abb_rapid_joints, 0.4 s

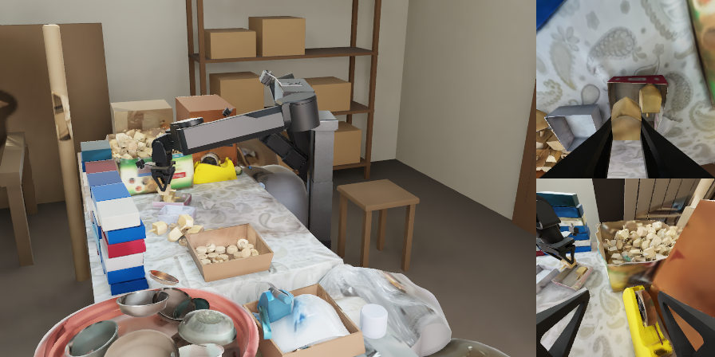R joints 18 5 -2 -149 -3 -2 63, 400 -215 196, 93 0 -37, 1 -100 3, 99. L joints 80 -11 -101 80 102 53 -66, 598 19 81, 0 0 -100, -26 -97 0, 33. Torso joints 100. Base. Camera 386 1969 816, -9 -94 -34, -100 9 0
T_ROB_R: MoveAbsJ [17.7,5.0,-1.8,-148.5,-3.2,-2.0,62.6], vmax, fine, tool0;
T_ROB_R: g_MoveTo 99.3;
T_ROB_L: MoveAbsJ [80.4,-11.2,-100.8,79.8,101.8,53.0,-66.3], vmax, fine, tool0;
T_ROB_L: g_MoveTo 33.0;
Set_torso [100.0];
Set_base [0.0,0.0,0.0];

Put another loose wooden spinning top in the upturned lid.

T_ROB_L: MoveAbsJ [79.5,-11.1,-100.8,79.1,101.5,52.4,-65.5], vmax, fine, tool0;
T_ROB_L: g_MoveTo 27.0;
